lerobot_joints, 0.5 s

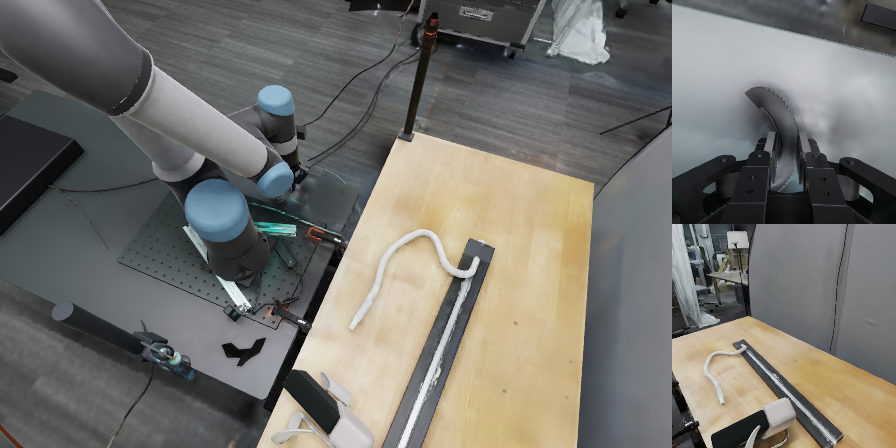R joints -121 -99 160 -148 -93 -46, 6 244 21, 1 -6 -100, 97 26 0, 14. Camera 379 -268 845, -20 47 -86, 91 40 0
{"j1.pos": -121.4, "j2.pos": -99.1, "j3.pos": 159.9, "j4.pos": -148.2, "j5.pos": -92.7, "j6.pos": -46.2, "grip.pos": 17}

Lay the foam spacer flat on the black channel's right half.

{"j1.pos": -124.1, "j2.pos": -111.0, "j3.pos": 156.4, "j4.pos": -132.9, "j5.pos": -92.9, "j6.pos": -48.9, "grip.pos": 0}
